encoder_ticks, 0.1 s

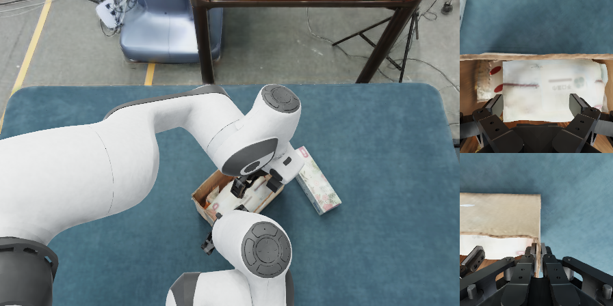R joints 12 -5 27 -158 34 173 94, 378 13 150, 25 24 -94, -75 66 -3, 5. L joints 11 37 -48 -108 31 119 33, 497 -60 116, -15 9 -98, -75 63 17, 85. Camera 249 -23 888, 39 3 -92, 6 -100 -1
2187,1991,2359,246,2429,4016,3112,5,2173,2472,1502,824,2400,3407,2425,85

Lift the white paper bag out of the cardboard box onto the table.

2187,1991,2359,246,2429,4016,3112,0,2126,2509,1533,866,2416,3382,2387,85
